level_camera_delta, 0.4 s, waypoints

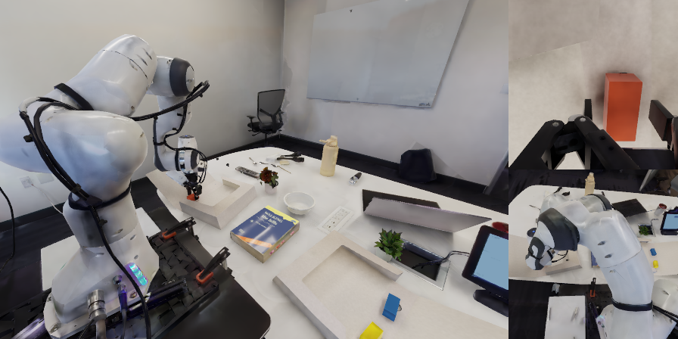R -348 614 937, -9 99 5, -76 -10 64, 59. Camera 644, -1 44 90, 100 2 0

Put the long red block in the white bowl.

R499500500500498500496
